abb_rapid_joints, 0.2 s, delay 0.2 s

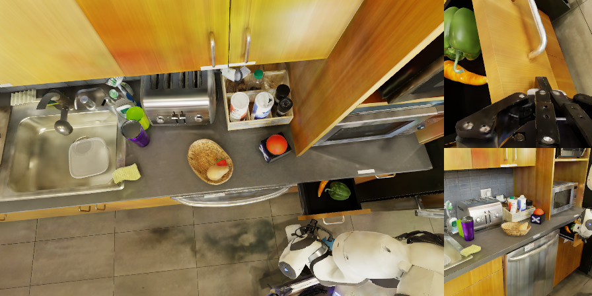R joints 5 20 27 -157 -79 121 61, 298 28 -84, 27 -70 -66, -61 40 -68, 0. Camera 435 425 1095, 28 -9 -96, -33 -95 -1
MoveAbsJ [4.9,19.9,26.7,-157.4,-79.0,121.4,61.0], vmax, fine, tool0;
g_MoveTo 0.2;

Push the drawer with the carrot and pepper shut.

MoveAbsJ [4.2,23.2,21.0,-154.2,-96.5,120.9,68.2], vmax, fine, tool0;
g_MoveTo 0.0;
